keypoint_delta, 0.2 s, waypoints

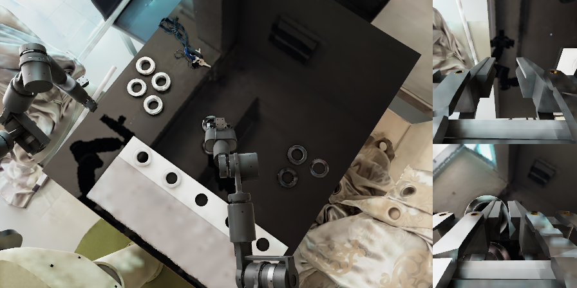R 10 1170 305, -2 83 56, 100 0 3, 9. L -425 1089 347, 2 100 -6, 82 -4 -57, 29. Camera 1202, 0 98 19, 100 0 0

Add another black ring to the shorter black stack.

R547497493518497506509496503 L500501500502499496495500502
